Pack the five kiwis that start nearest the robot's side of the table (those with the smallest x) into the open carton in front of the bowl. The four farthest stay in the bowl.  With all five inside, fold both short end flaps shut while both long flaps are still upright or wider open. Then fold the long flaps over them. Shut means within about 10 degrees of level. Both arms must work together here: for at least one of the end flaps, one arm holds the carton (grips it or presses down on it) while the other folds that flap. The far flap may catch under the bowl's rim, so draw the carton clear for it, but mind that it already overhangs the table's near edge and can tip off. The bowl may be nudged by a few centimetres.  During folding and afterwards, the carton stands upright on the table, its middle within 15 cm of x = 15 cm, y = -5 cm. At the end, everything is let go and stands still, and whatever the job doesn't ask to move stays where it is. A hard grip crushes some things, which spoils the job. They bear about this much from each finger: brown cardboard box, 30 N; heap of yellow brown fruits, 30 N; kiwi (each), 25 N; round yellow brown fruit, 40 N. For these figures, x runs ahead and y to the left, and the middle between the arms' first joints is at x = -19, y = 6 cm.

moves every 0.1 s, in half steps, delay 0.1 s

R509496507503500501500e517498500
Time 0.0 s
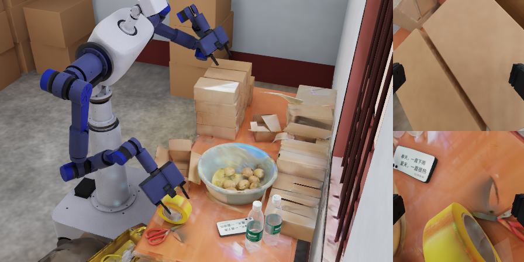C535 R482793546553582477423534446083e389786599 L537742755551584482425533443082e515745824

R531482531510500505500e558494501 L500498494
R553462555518500508500e603484501 L500498494
R563440570523498509500e629472500
R561426575521496509500e633462500
R549426567516496509500e614458501
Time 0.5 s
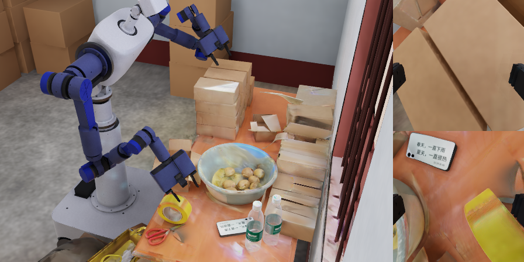C535 R493783559545589491420535451083e408783599 L537742755551584482425533443082e515745824

R531450546511498506500e571470501
R513476518e528488500
R502494506
hold
hold
